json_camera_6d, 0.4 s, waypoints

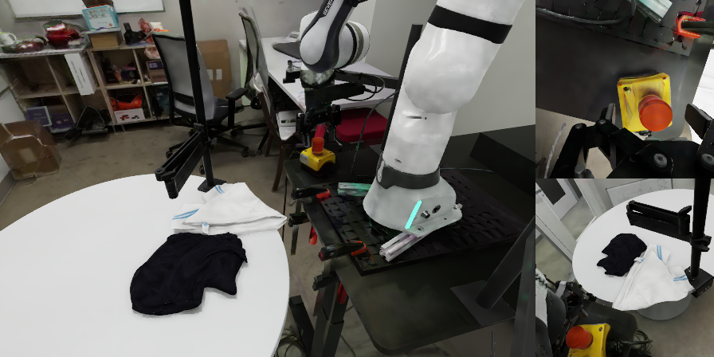R 153 -102 865, 11 90 43, -88 29 -38, 83. Camera 659, 0 -80 -59
{"arm": {"position": [0.153, -0.102, 0.865], "rotation": [0.466, 0.336, -0.818, -0.878, 0.287, -0.383], "gripper": 0.083}}

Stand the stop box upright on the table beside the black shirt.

{"arm": {"position": [0.152, -0.102, 0.863], "rotation": [0.473, 0.335, -0.815, -0.875, 0.285, -0.390], "gripper": 0.083}}
